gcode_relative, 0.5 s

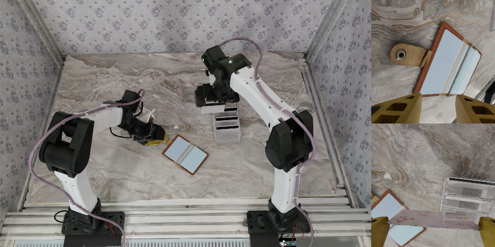R 373 -103 176, 22 11 -97, 18 -98 -7, 84. L 284 90 55, -10 -69 -72, -8 -71 70, 29. Camera -166 -7 970, 50 0 -87, 0 -100 -1

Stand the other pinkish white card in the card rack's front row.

T1 G91 G1 X17.9 Y-20.0 Z-12.4 A-1.9 B4.9 C-3.9 S81.2
T2 G91 G1 X-0.4 Y-1.6 Z0.8 A0.0 B0.0 C0.0 S27.7
